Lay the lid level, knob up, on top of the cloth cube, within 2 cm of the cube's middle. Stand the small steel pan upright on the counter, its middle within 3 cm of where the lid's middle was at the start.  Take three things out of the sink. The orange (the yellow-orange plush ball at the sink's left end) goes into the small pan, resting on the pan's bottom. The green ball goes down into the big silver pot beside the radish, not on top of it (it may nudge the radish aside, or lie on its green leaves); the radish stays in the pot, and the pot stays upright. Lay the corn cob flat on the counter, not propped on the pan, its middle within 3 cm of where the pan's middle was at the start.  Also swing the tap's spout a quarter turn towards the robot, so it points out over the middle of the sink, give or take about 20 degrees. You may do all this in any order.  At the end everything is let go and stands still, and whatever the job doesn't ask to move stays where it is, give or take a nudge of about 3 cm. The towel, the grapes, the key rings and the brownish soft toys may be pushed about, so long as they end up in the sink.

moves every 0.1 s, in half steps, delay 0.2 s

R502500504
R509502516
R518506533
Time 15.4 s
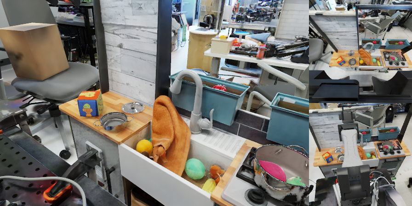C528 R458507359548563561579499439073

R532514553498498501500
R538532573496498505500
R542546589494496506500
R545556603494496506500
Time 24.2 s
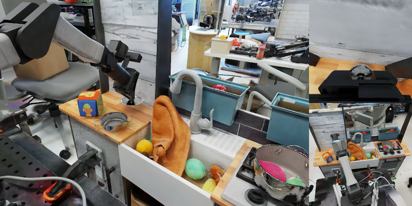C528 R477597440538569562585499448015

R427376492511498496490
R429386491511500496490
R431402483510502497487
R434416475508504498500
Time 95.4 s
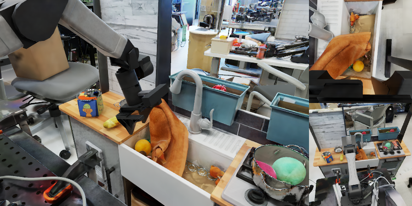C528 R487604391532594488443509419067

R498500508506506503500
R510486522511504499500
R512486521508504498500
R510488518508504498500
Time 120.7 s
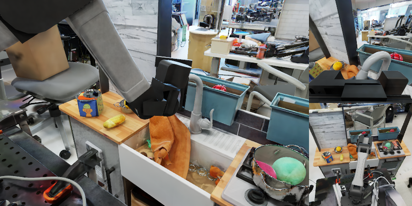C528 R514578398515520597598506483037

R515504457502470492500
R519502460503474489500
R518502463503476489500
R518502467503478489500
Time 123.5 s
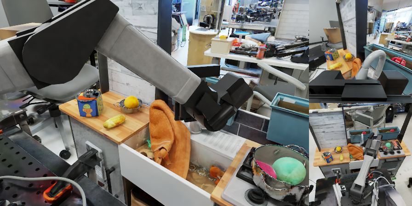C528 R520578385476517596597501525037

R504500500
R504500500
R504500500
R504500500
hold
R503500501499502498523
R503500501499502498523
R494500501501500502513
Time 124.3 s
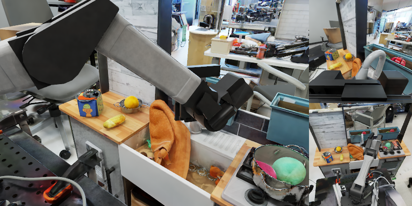C528 R520578385477517596597500524041

R480496509504494507500
R475496513504492507500
R478494510504494507500
R480494509504494507500
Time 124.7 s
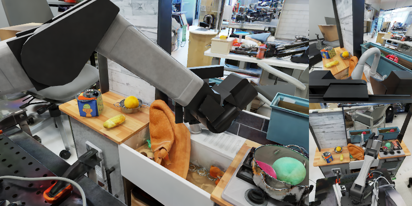C528 R524579383481520596598497520060

R483476498503494505500
R490458490
R504436470504502495500
R522410456508508482500
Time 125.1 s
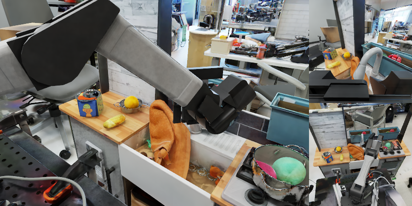C528 R522579383479518596598500522059

R531404440507514480500
R537414430505516484500
R534436433502516492500
R523460451502512495500
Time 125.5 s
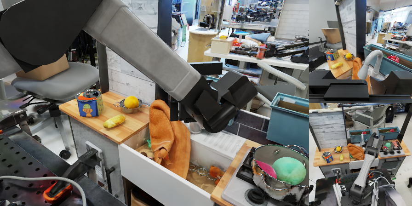C528 R520573377481517597598500519059

R512472473500508496500
R507472487
R511478494500502496500
R514482497
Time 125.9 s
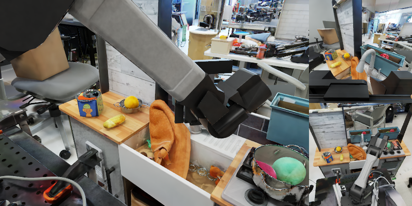C528 R523571370487517598599500514059

R514488497502502495500
R517492498
R514498497
R512506498499502498500
R511512496
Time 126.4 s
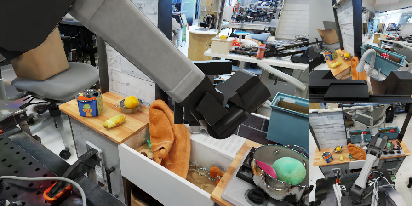C528 R523571370487517598599499514059

R511516496498502501500
R511518496
R509518495
R507518496
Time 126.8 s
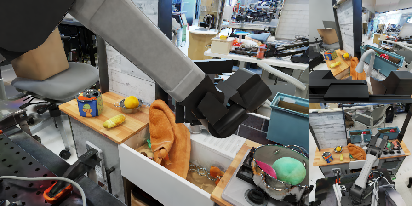C528 R524570370487517598599498513059

R509516495
R509516495
R509516495
R506514494
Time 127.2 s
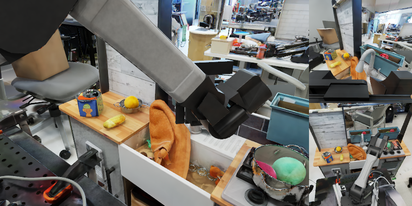C528 R524571370487517598599499514059

R504508495
R506502494
R507500496
R507500496
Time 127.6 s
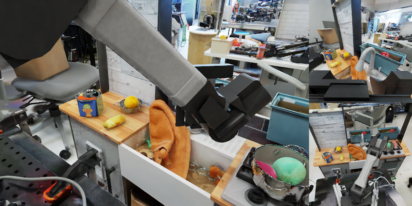C528 R524573370487517598599500513059

R503502496
hold
hold
hold
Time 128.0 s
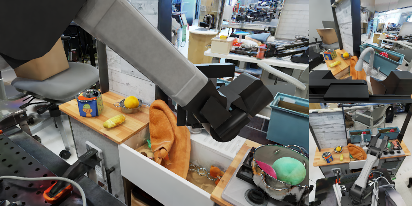C528 R525572370487517598599500513059

hold
hold
hold
hold
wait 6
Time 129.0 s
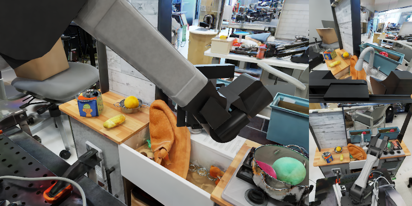C528 R524573370488518598599500513059

hold
hold
hold
hold
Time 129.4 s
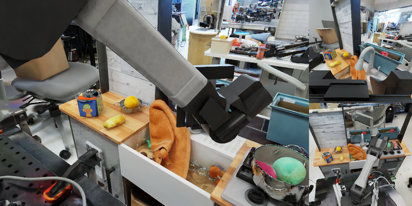C528 R524573370488518598599500513059

done
